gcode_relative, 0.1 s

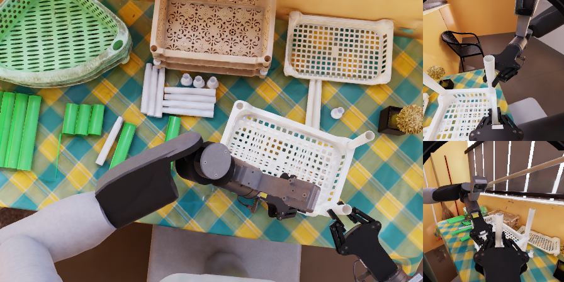R 197 -171 256, 75 67 0, 67 -75 0, 15. L 206 -118 181, -19 -75 -64, -97 25 -2, 13. Camera 174 56 1079, 16 1 -99, 9 -100 0

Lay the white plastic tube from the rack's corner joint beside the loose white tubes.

T1 G91 G1 X0.0 Y0.1 Z3.7 A0.0 B0.0 C0.0 S0.0
T2 G91 G1 X0.0 Y0.0 Z0.0 A0.0 B0.0 C0.0 S0.0
